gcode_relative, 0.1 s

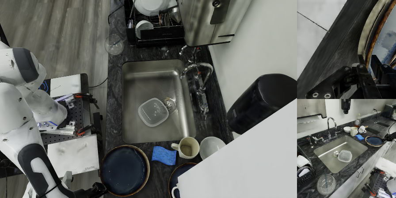R 277 -462 52, 67 16 -73, 60 46 66, 17. Camera 464 -521 974, 8 44 -89, 98 -20 -1

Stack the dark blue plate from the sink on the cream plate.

G91 G1 X-0.5 Y-0.1 Z1.5 A-0.1 B-0.1 C0.1 S22.4
